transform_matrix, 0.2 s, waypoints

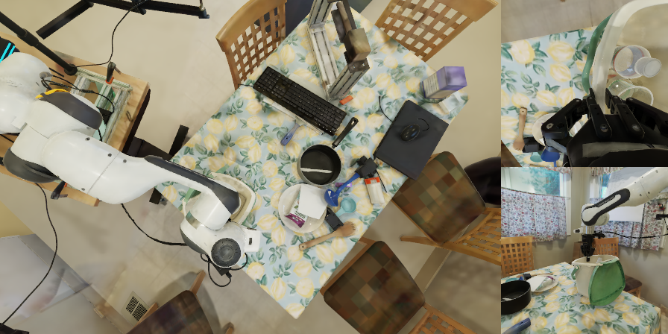R 736 -168 187, -3 5 -100, -85 52 5, 19. Camera 760 -58 1086, -5 14 -99, 94 33 0
matrix: -0.522 -0.853 -0.031 0.736 -0.853 0.520 0.054 -0.168 -0.030 0.054 -0.998 0.187; gripper: 0.019

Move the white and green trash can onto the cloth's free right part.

matrix: -0.523 -0.851 -0.050 0.736 -0.852 0.522 0.030 -0.172 0.001 0.058 -0.998 0.185; gripper: 0.000
